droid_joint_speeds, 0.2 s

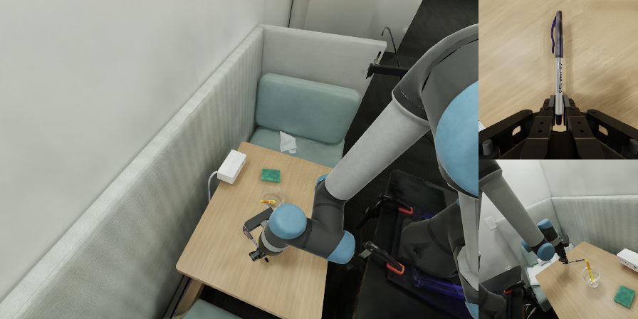R joints -167 -51 134 -177 -94 38, 398 215 59, 10 -5 -99, -42 -91 0, 9. Camera 362 502 817, 31 -58 -75, -85 -53 6

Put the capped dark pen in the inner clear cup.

[-0.03, -0.20, -0.04, 0.35, 0.09, -0.01, 1.00]
